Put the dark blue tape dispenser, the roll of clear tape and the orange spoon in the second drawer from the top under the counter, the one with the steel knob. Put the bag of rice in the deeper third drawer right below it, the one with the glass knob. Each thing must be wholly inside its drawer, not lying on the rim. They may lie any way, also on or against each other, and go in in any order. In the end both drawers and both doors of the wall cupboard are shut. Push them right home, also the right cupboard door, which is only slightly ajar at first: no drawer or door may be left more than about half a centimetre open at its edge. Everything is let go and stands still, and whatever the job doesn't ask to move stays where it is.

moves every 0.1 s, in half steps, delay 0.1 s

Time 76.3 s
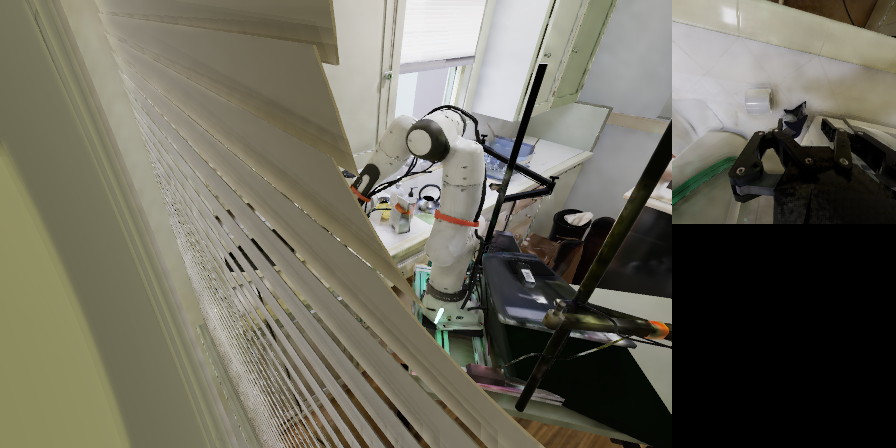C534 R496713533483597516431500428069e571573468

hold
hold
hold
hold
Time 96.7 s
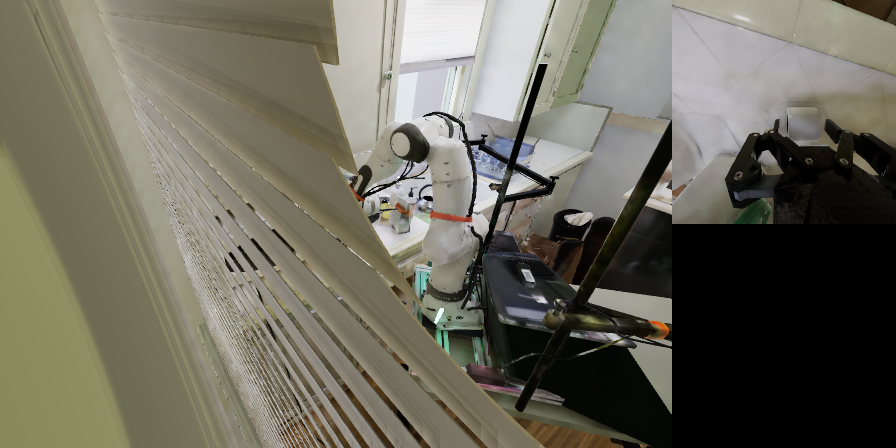C534 R512730547491599507435500424080e565580483

hold
hold
R500498498500500500460
R500500498500500500460
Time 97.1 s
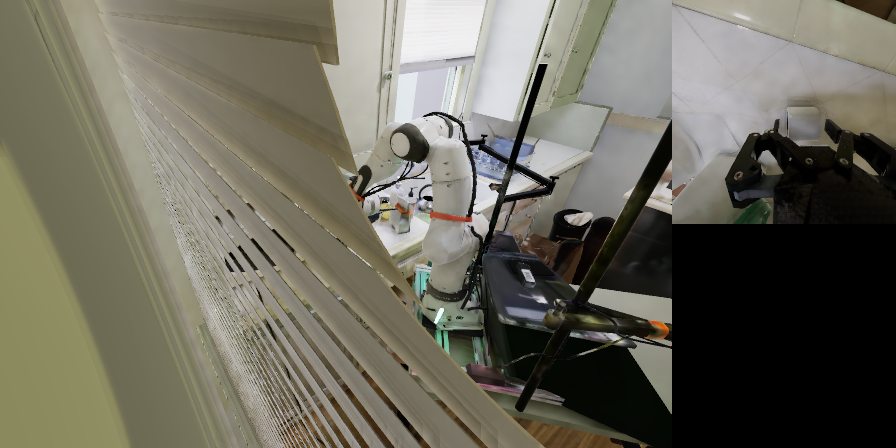C534 R512730547491599507435500424078e565580483

R500500500500500500460
R500502500500500500460
R500502500500500500460
R500502500500500500460
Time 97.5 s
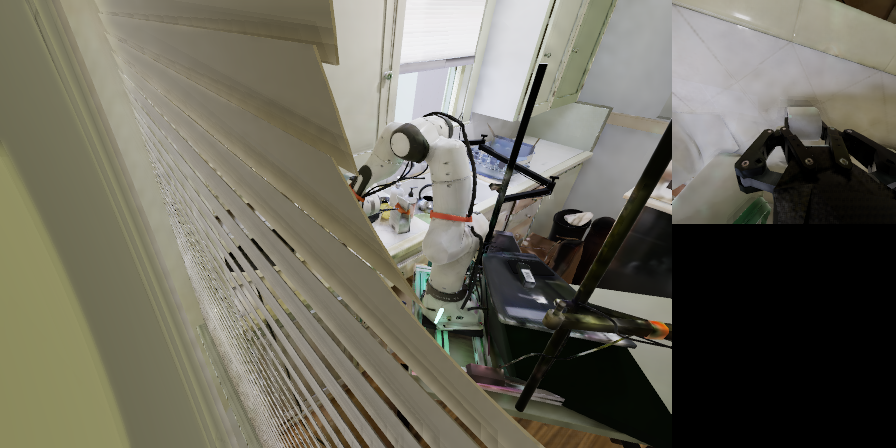C534 R512730547491599507435500424050e565580483

R502484500500500500460
R502464500500500500460
R502440498
R504420496
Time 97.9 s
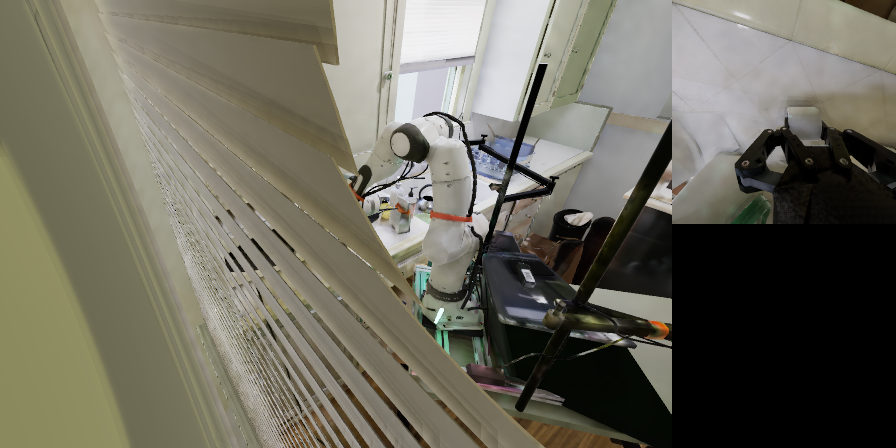C534 R512729547491599508435500424049e565580482

R508430492
R512448490
R516470488
R520486486
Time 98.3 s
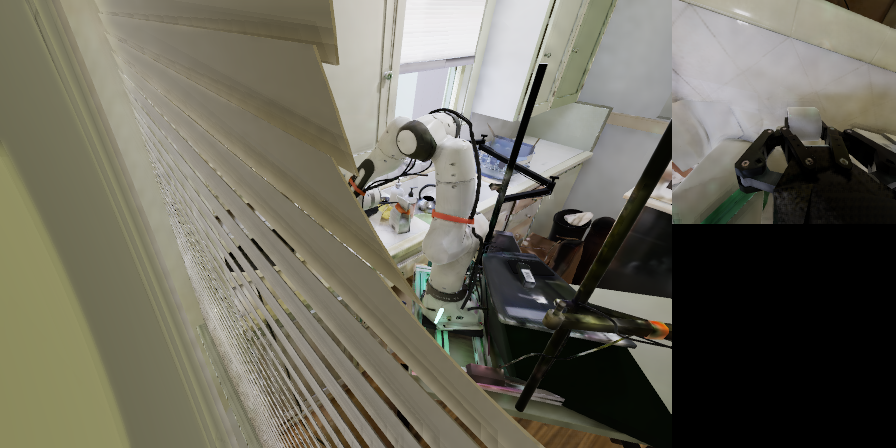C534 R510722548489599509436500423049e568577478

R518494488
R512496492
R506496496
hold
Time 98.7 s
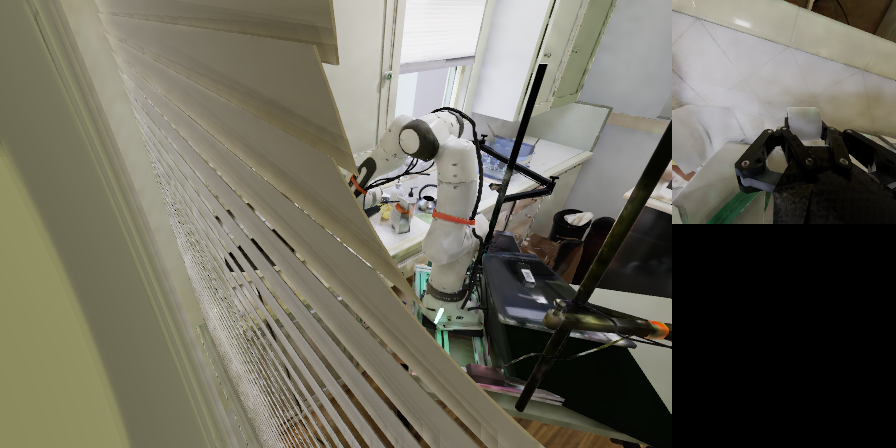C534 R512720547491599507435499424049e570576477

hold
hold
hold
R496502500
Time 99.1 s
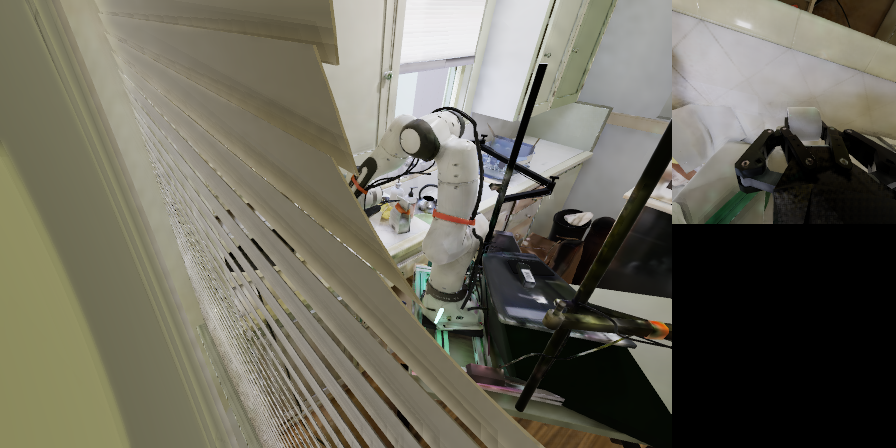C534 R513720547491599507436500423049e570576476

R496502500
hold
hold
hold
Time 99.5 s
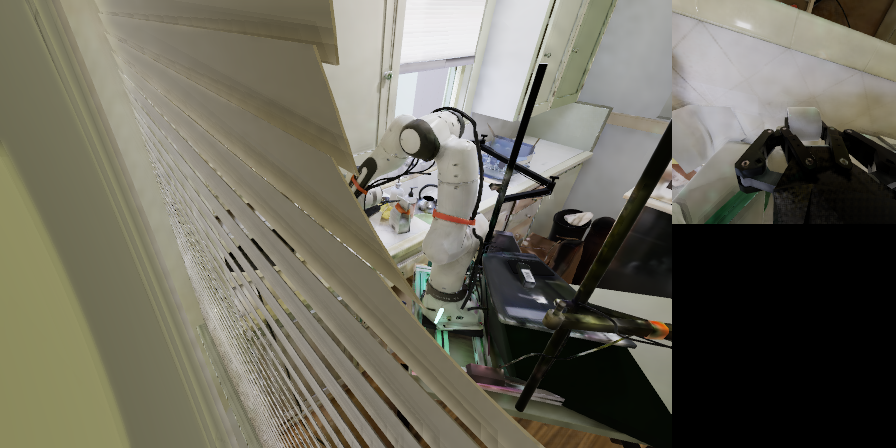C534 R513720546491599507435500424049e570576476

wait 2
R518500478498508498490
R537498453496514496490
R568496413492524492490
R594488380488530488490
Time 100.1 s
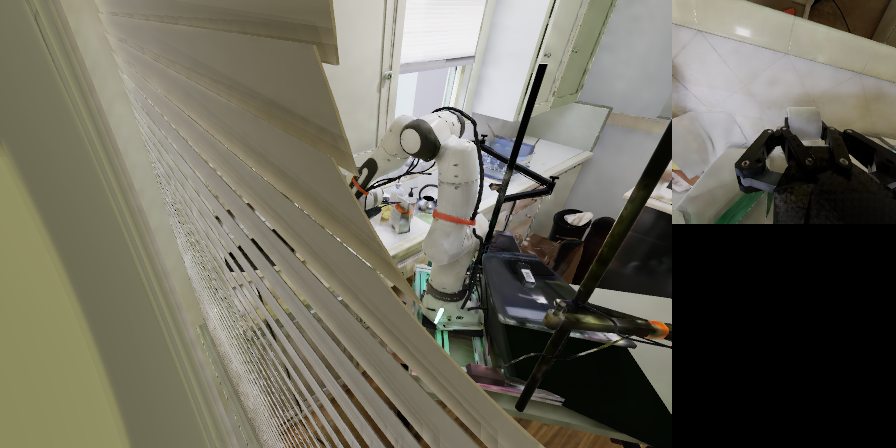C534 R515721544493600506432500427049e571575475

R611486358488536488490
R619484348488542486490
R619502352488548488490
R615520360490554488490
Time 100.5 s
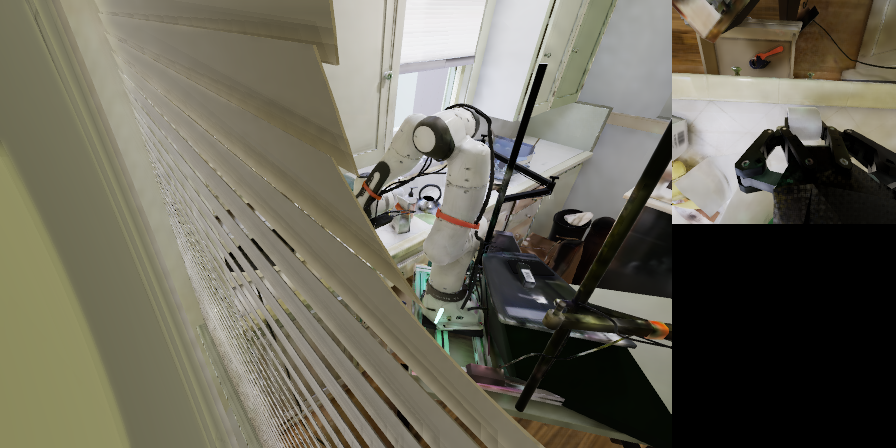C534 R529722525501600499419500441049e577571466

R604546382492558488490
R590566402496560490490
R571588431500562492490
R559606451502562492490
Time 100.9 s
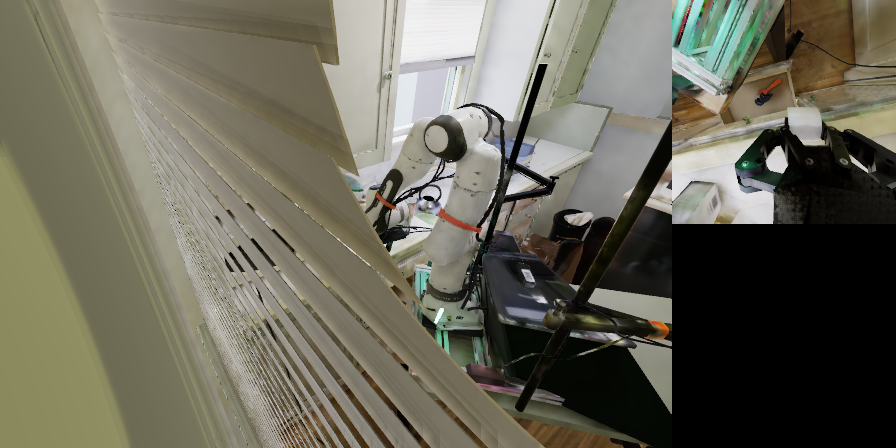C534 R545729507507599492406504466049e581569462

R549632467504564492490
R546652477506564492490
R542670485508562492490
R538682491508558492490
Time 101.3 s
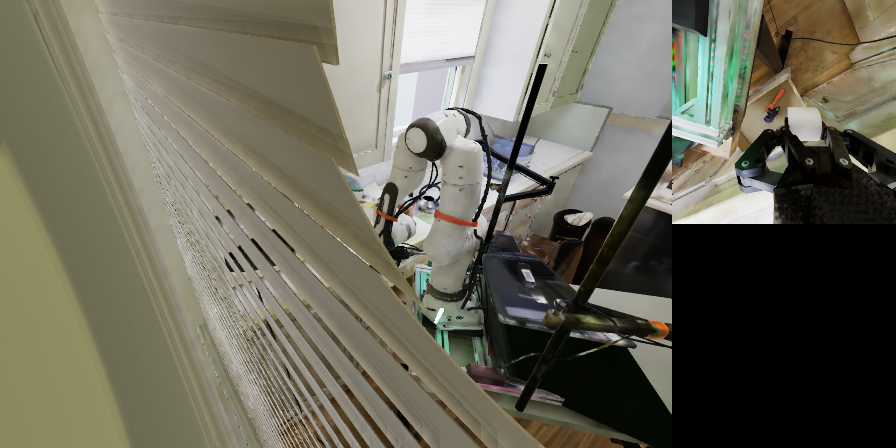C534 R553744501509599492400508497049e570576475

R528690499510554492490
R522694506512550492490
R518698510516546492490
R516700510518544492490
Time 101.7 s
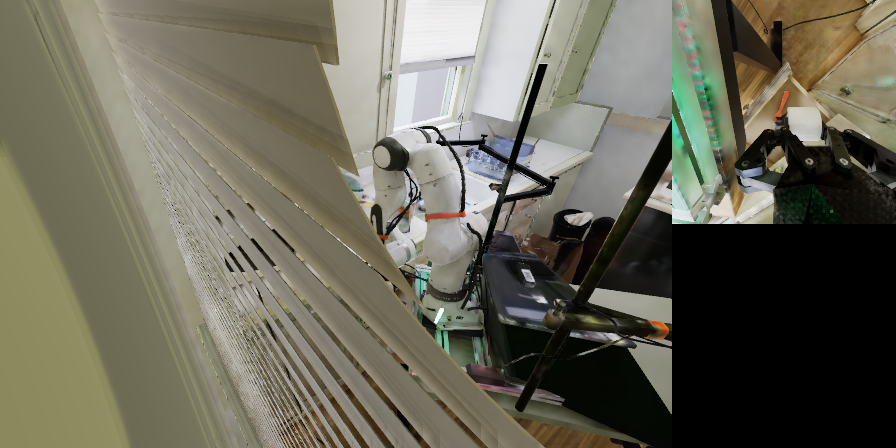C534 R559766500512599495404513523049e552598495

R514690510518540492490
R514680508516536492490
R512666508516532494490
R512656508518530494490
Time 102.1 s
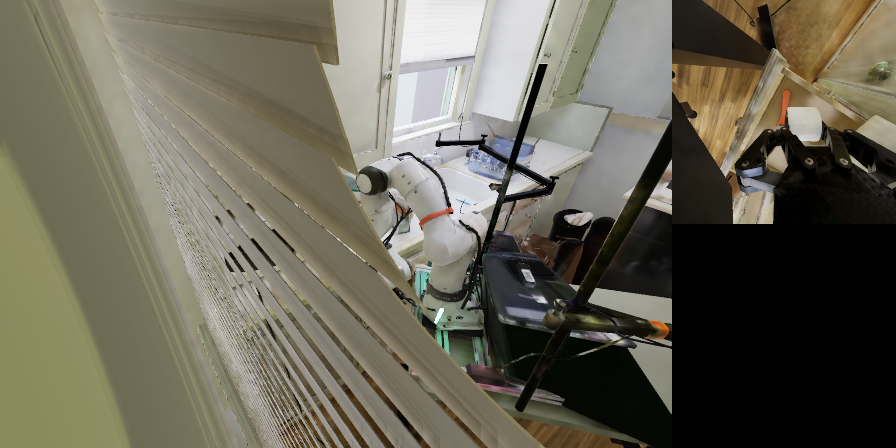C534 R561788501515599498410515540049e542623506

R510638506516528496490
R510622504514524496490e488642502
R508598500512520498490
R506580500510516498490
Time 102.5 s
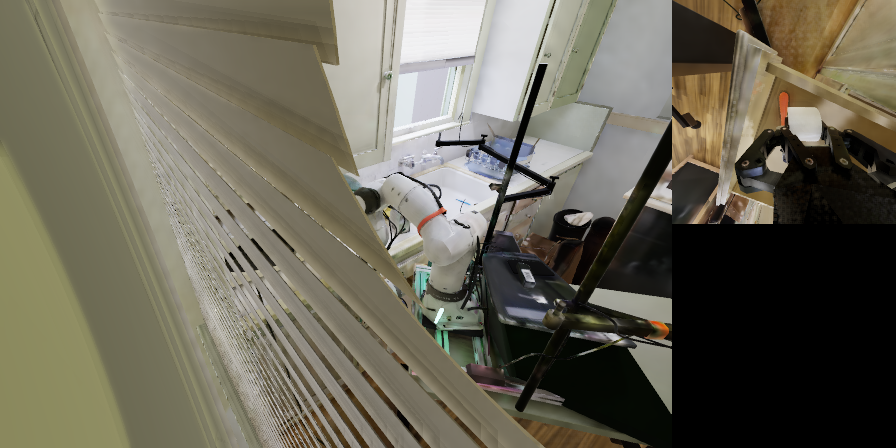C534 R563809503519598502417515553049e538646508

R506566498508514500490
R506558496506512500490
R506542494506508500490
R506528492506506498490
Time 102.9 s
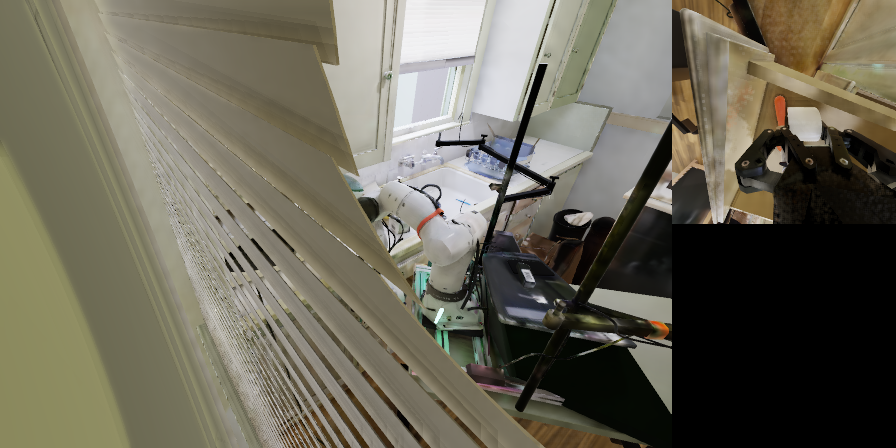C534 R563817504519598503419514558049e538655508

R506518492504506498490
R506510492504504498490
R506508490
R508506488
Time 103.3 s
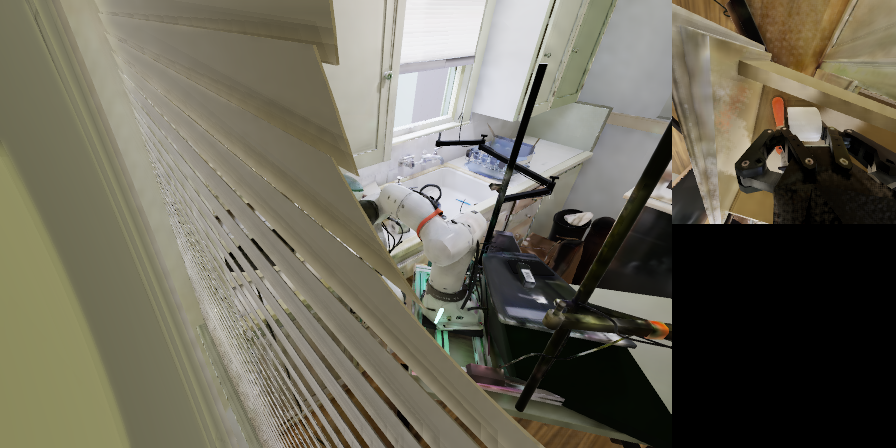C534 R563819504519598504420513559049e538657507

R506506488
R504504492
R502502496
hold
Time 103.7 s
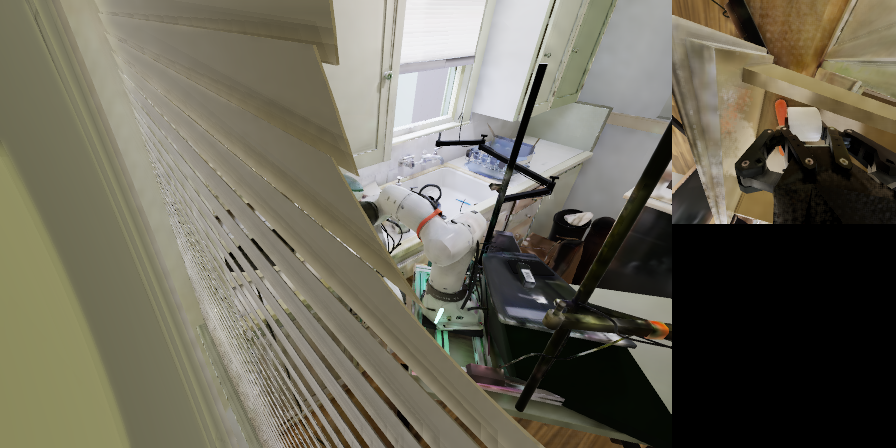C534 R564820503520598504421513560049e537659507

hold
hold
hold
hold
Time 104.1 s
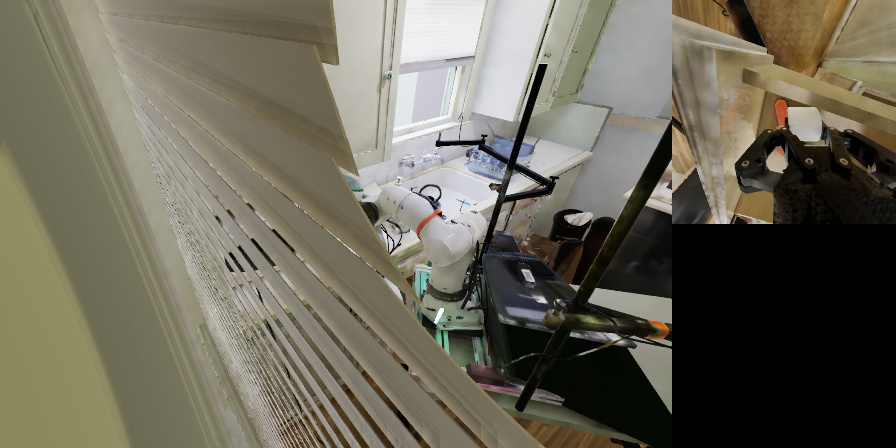C534 R564820503520598505421513560049e537659506

hold
hold
R500498502500500502518
R498498502500502502518
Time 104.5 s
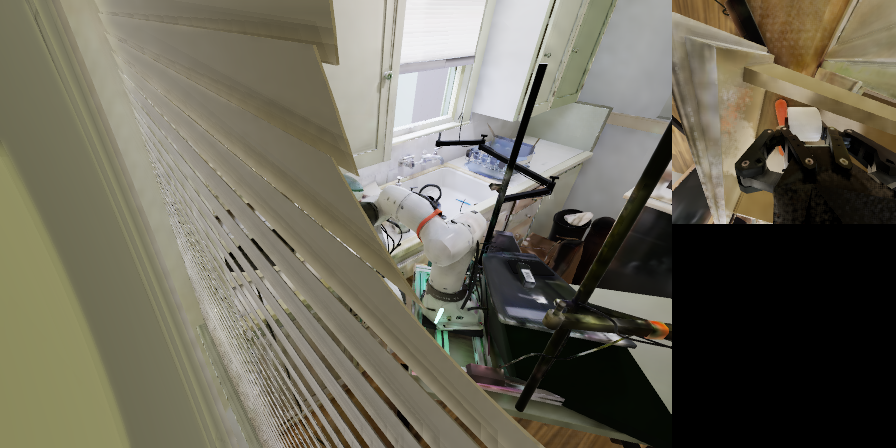C534 R564820503520598505421513560049e537659507

R500470496498496500518
R500442488496492498513
R500406476492486494500
R499378464490480492500
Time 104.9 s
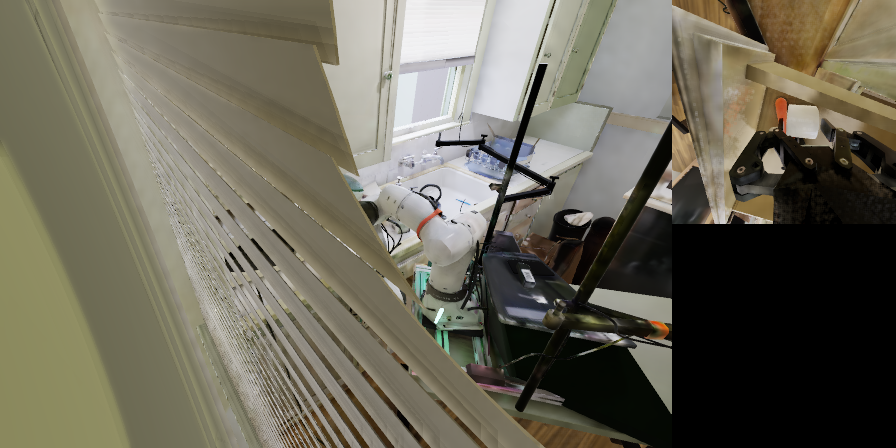C534 R564818503520598505419513558068e537657506

R501360440486470488500
R502350418482464484500
R507384428484472486500
R507418448488482488500
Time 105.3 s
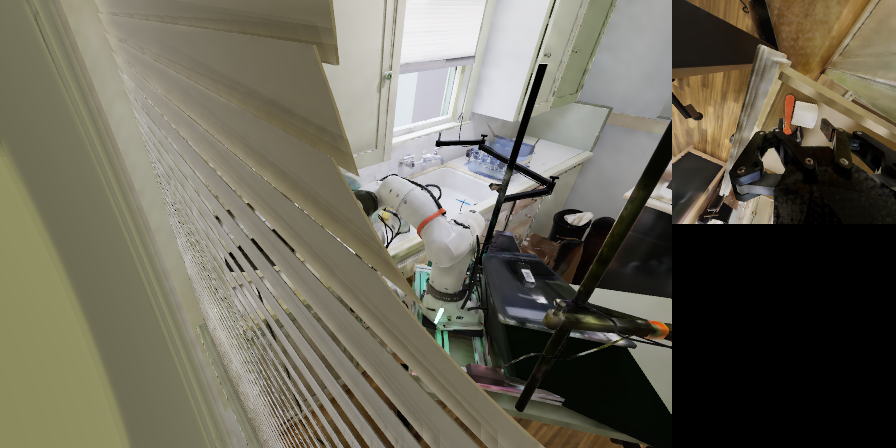C534 R564803497523597504413519545067e533644502

R507450470492492492500
R512472486494498494500
R512484492494500496500
R510488494496502496500
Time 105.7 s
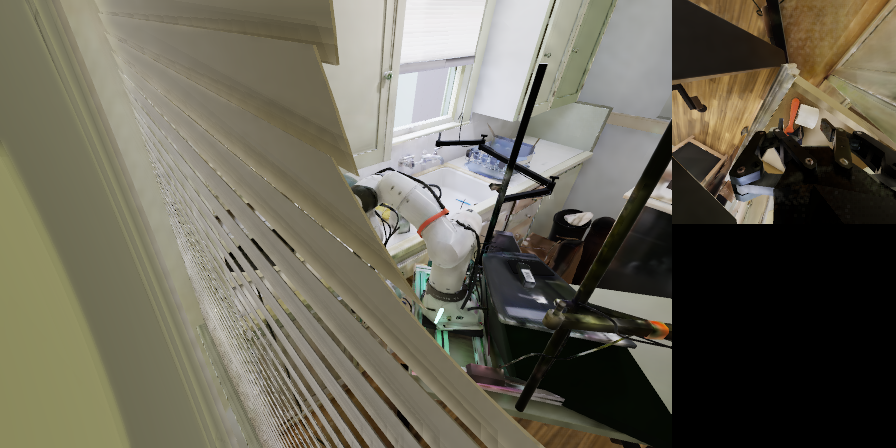C534 R563797493525597503411522540067e529636496

R506488498
R502490500
R500492500
R498496500
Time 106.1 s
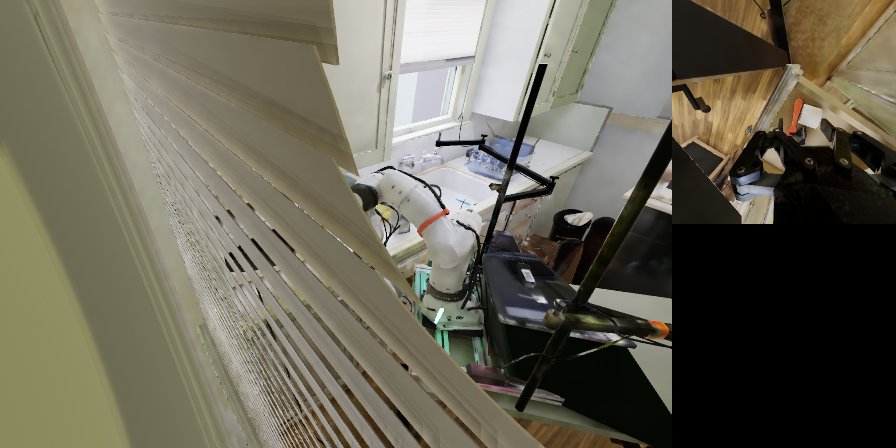C534 R565795492527596501411524540067e529634496

hold
hold
hold
hold
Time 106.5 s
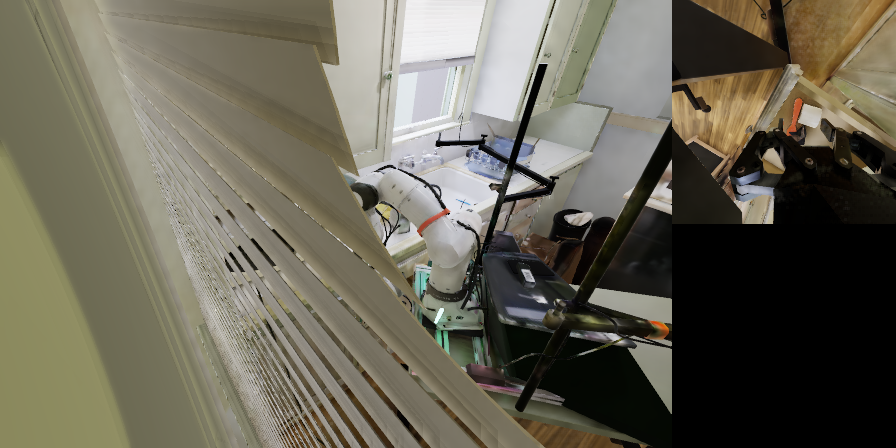C534 R564795492527596501411524539067e529633496

hold
hold
hold
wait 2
R506498480498496492482
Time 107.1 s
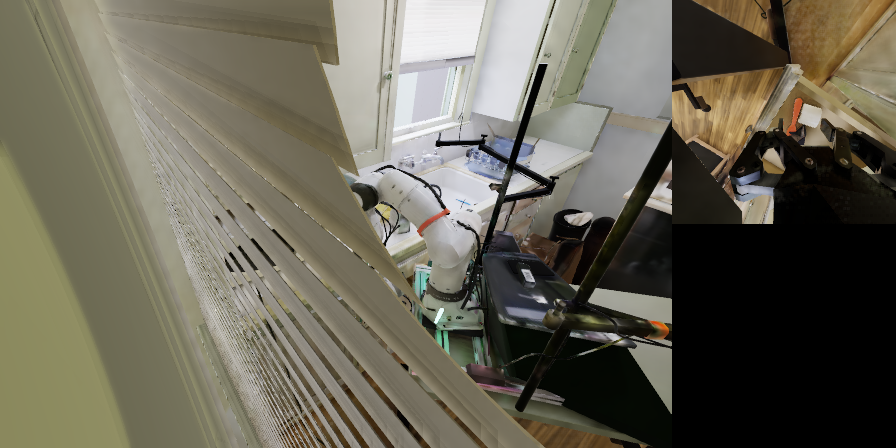C534 R565794492527596501411524539067e528633495

R509490460498490482482
R513480438495484472485
R509472426495476466494
R503466420495474464500
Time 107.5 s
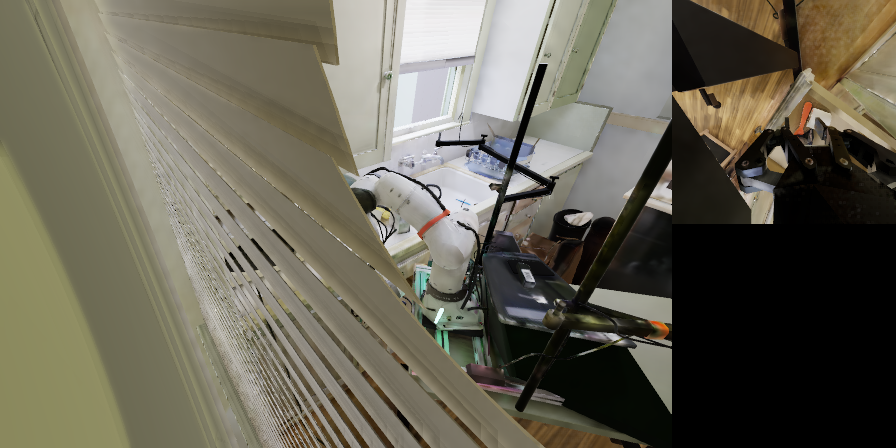C534 R568794486536593500413534536049e523632483

R501464420497474464500
R505462420497474462500
R511462422497474460500
R513476434499476462500
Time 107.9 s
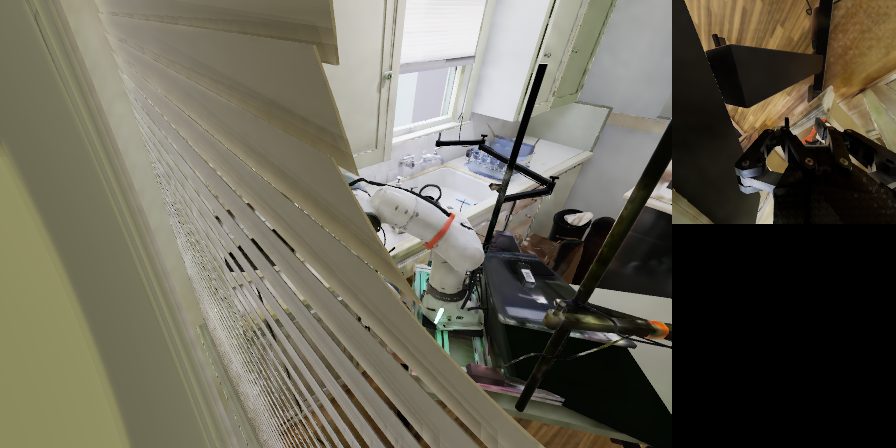C534 R570790474552585502417550524049e515629451

R511492448499476466500
R511522468501476468500
R516548488503476470500
R516568506505476472500
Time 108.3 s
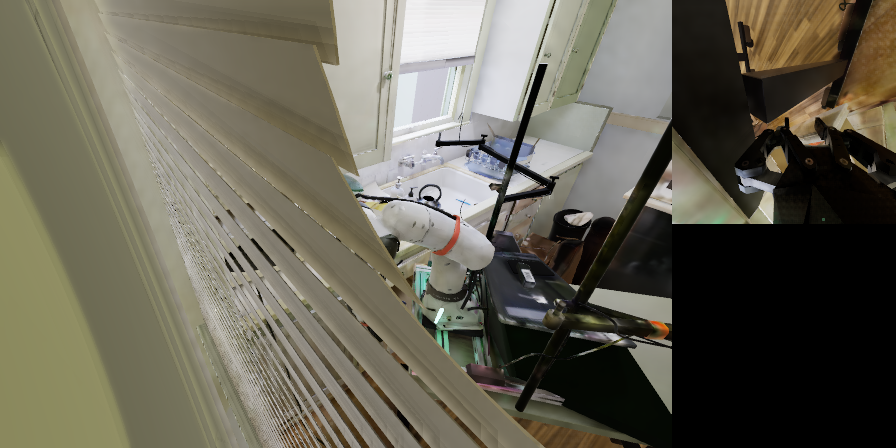C534 R572786461568573509426566513049e520630421

R516580516508476474500
R509568528510478480500
R501554534510480486500
R495534538510480490500
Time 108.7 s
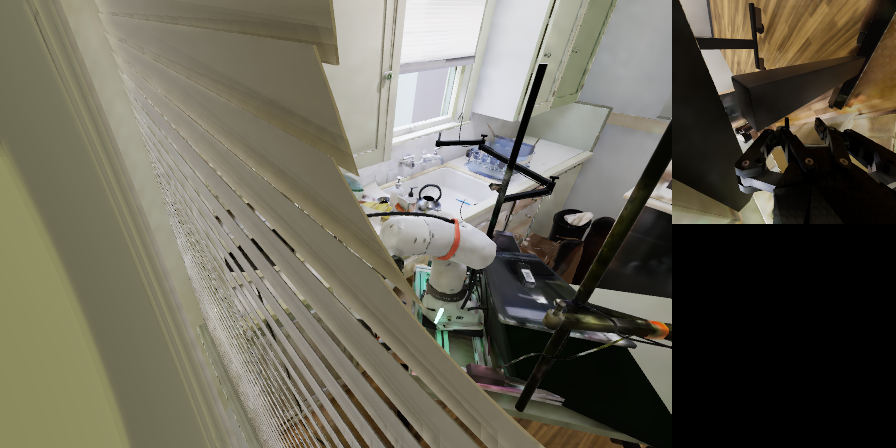C534 R573794460574565518433574508049e522640412

R489522538508482494500
R487514538508482496500
R487510538508482496500
R489508538508482496500
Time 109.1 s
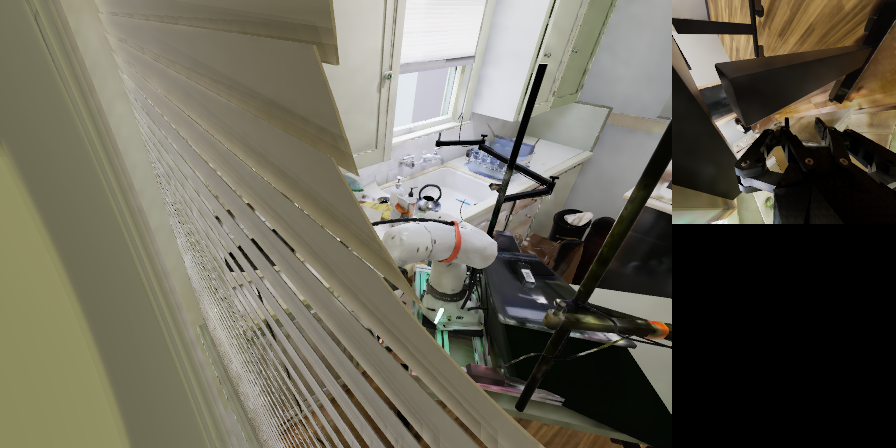C534 R572797464574563526434575506049e524645408

R489508538510482496500
R487510542510482498500
R485510546508480500500
R465512575510474506500
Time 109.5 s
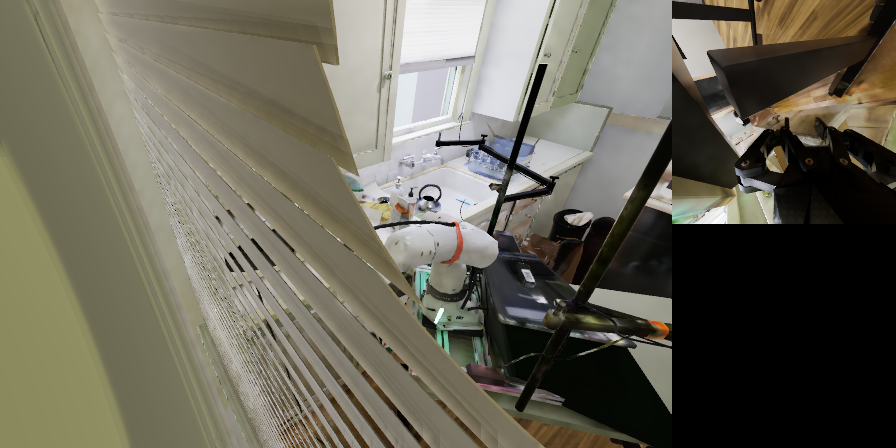C534 R570796466572561532434575504049e526647404

R448512603512468512500
R428514633516460518500
R415516654516454522500
R411516662518450524500
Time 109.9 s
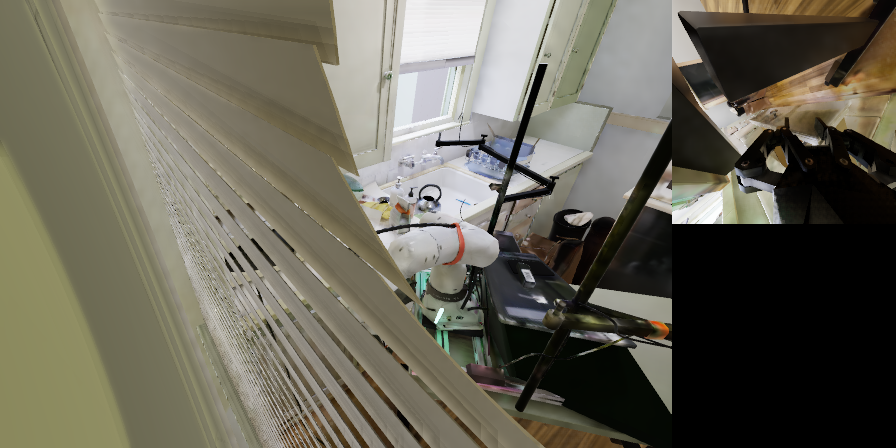C534 R565797475565562543431573500049e528650401

R411514662516448524500
R421514645514450522500
R430512629512454518500
R448510601510462510500
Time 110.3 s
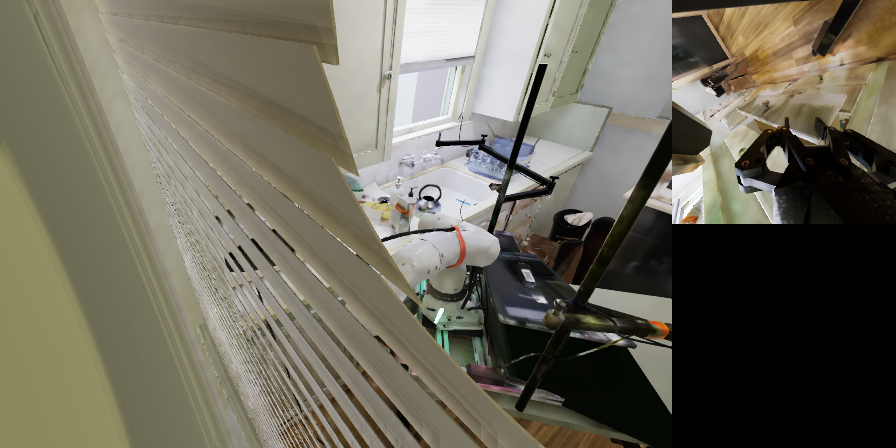C534 R553798494548565559423564492049e530657398

R463508579506470506500
R471508561506474502500
R475510552504478502500
R477510550504478502500
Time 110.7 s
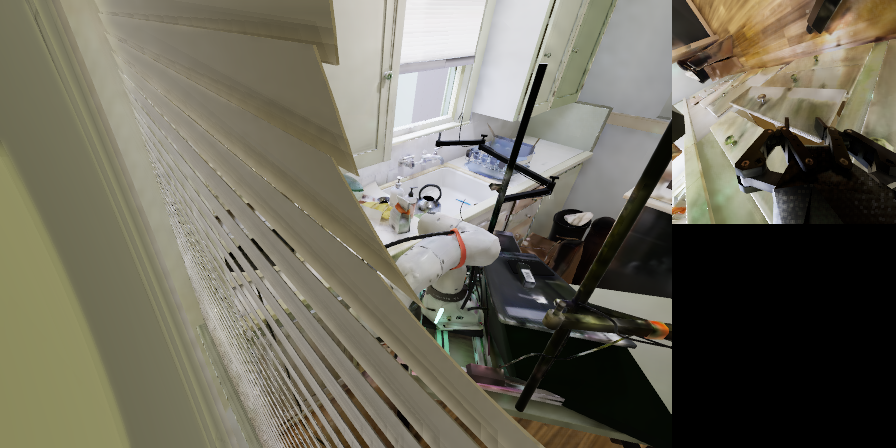C534 R548798503538564567421560487049e533663397

R477508550506480502500
R477508552506480502500
R477508552508480502500
R477508554508480504500
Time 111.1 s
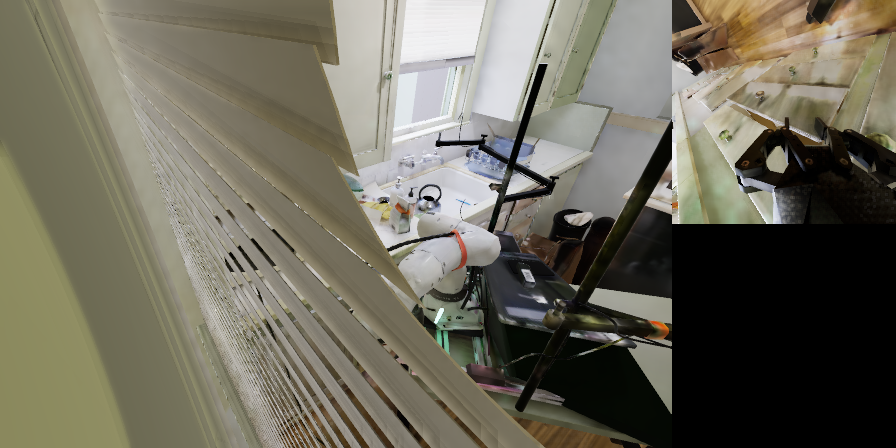C534 R546798507533563570421560484049e534667396

R477506554508480504500
R483506546506484504500
R487508538504488502500
R491508530502492502500
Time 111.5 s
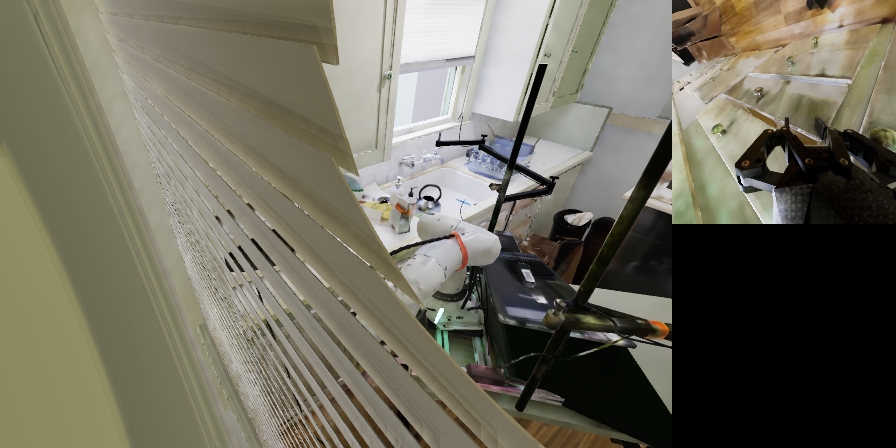C534 R543797511528561574421559481049e536670395

R492508526502492500500
R492508526502492502500
R492508526502492502500
R492508526502494502500e494520514
R492508526502494502500e492518516
R492508526500494500500
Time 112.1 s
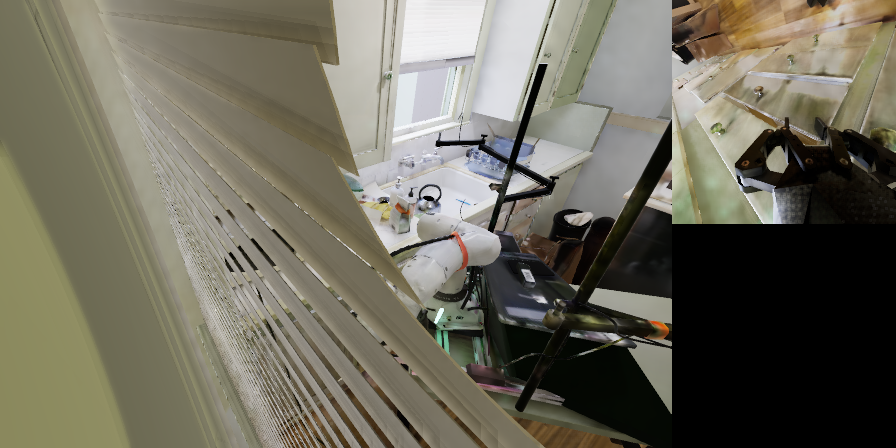C534 R543798511528561575422559481049e537671395

R492506526
R492504524
R492502524
R492500524
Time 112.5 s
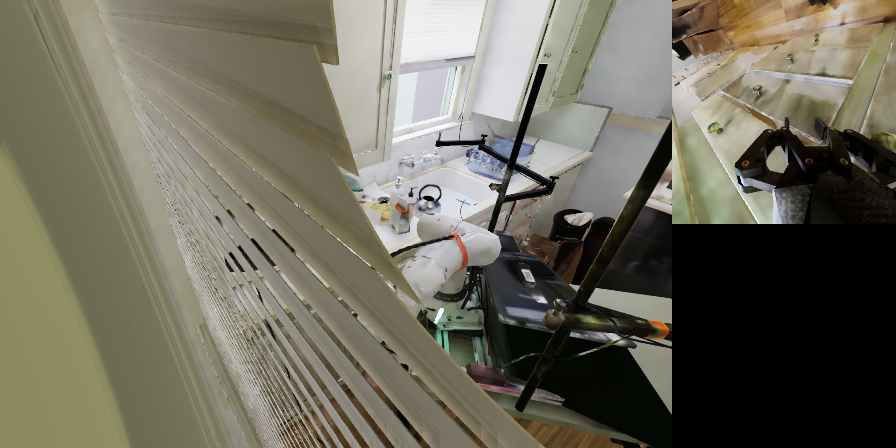C534 R543798511526560575423560479049e537672395

R492500522
R492500522
R492500522
R492500522
R492500522
R492500522
R492500522
R492482502498504502538
R492464480494508500538
R489438456492510500536
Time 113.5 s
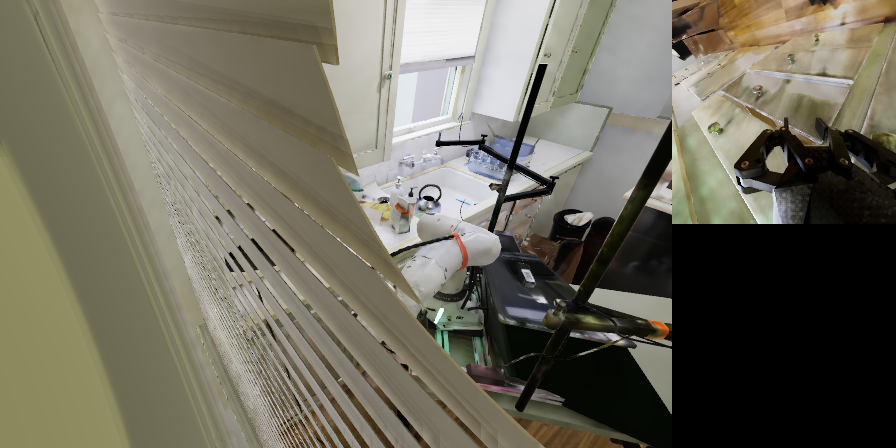C534 R544798511526560575423560479051e537672395

R485416430488512500527
R490388416486510502518
R512370404482508500510
R532358397482506498500
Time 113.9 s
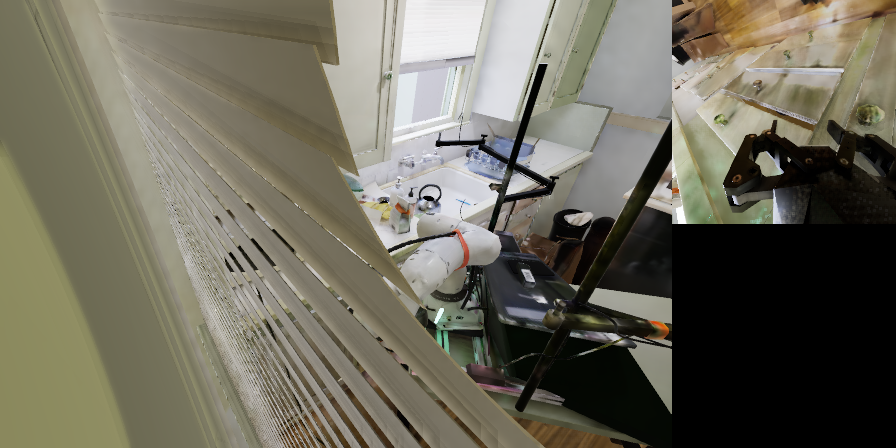C534 R538789508525562574419555481087e536661393

R542350395480502498500
R542386415482502496500
R543426433484500492500
R539462451486500490500
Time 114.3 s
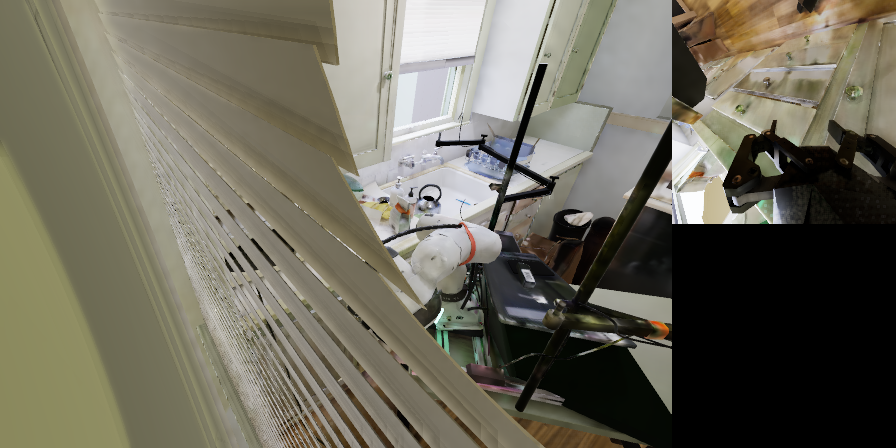C534 R538772499523566572417551480087e540642388

R531484467488500490500
R526492474490500490500
R522494476490500490500
R520496476490500492500
